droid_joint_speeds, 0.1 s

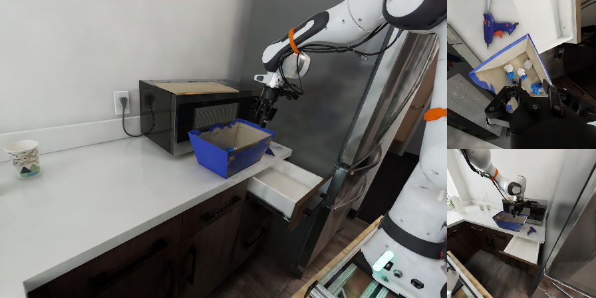R joints 5 16 -14 -111 17 127 -91, 616 -54 201, 6 16 -98, -95 31 0, 59. Camera -27 661 496, 70 -57 -43, -58 -80 13

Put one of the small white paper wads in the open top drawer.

[0.23, 0.21, 0.01, 0.22, -0.34, -0.05, -0.07, 0.33]
